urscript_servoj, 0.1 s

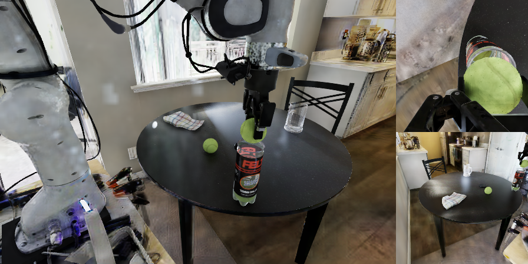R joints -14 -4 -22 -126 -3 122 3, 410 -312 264, -3 -1 -100, 59 80 -3, 65. Camera -7 -556 503, 59 66 -47, 74 -67 -1
servoj([-0.2488, -0.0644, -0.3874, -2.2077, -0.0516, 2.1307, 0.0450])
rq_move(64)

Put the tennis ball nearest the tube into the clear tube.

servoj([-0.2455, -0.0585, -0.3880, -2.1961, -0.0095, 2.1371, 0.0244])
rq_move(179)
